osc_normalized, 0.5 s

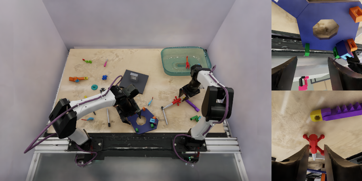R 288 -296 57, -3 4 -100, -86 -51 0, 32. L 125 20 108, -9 -27 -96, 46 -86 20, 62. Camera -155 12 954, 48 0 -87, 0 -100 0

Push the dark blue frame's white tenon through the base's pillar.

[0.000, 0.000, 0.000, 0.000, 0.000, 0.000, 0.25, -0.003, 0.003, -0.009, 0.006, 0.007, 0.002, -0.45]
